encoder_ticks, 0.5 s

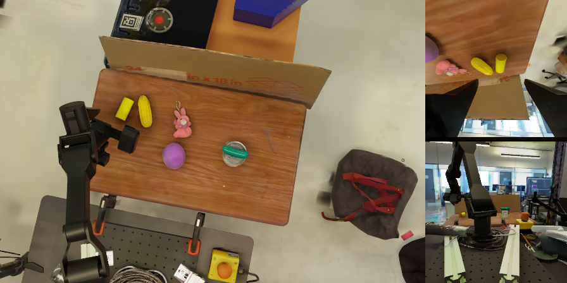R joints 24 120 87 -27 18 -151, 486 160 102, 56 -9 -82, 16 99 0, 86. Camera 321 -144 1379, 13 3 -99, 23 -97 0
2325,3417,3039,1746,2256,327,86

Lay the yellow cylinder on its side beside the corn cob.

2327,3406,3042,1729,2257,330,86
